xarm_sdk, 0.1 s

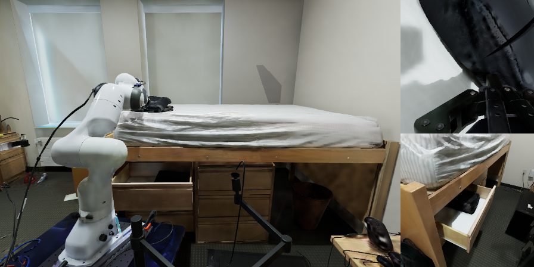R 900 235 1209, 80 20 -57, 57 -57 59, 0. Camera -552 -502 1357, 96 19 -22, 20 -98 0
arm.set_servo_cartesian([900.5, 235.3, 1208.6, 134.1, -34.5, 75.1])
arm.set_gripper_position(0)

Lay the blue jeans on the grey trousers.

arm.set_servo_cartesian([916.7, 246.6, 1216.0, 131.5, -35.4, 76.5])
